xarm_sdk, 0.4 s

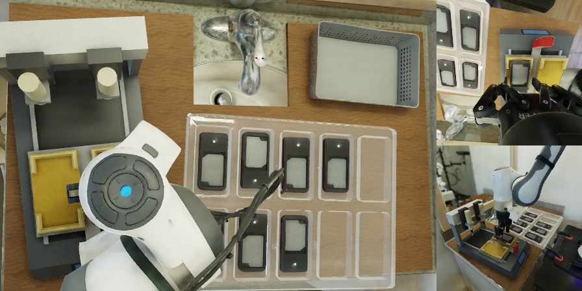R 420 222 106, -1 0 -100, -19 98 0, 69. Camera 435 236 868, 8 -23 -97, 6 -97 23
arm.set_servo_cartesian([420.2, 221.9, 106.2, 179.7, -0.5, -169.1])
arm.set_gripper_position(672)

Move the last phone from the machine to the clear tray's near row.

arm.set_servo_cartesian([423.2, 224.1, 97.1, 179.9, -0.2, -169.0])
arm.set_gripper_position(670)
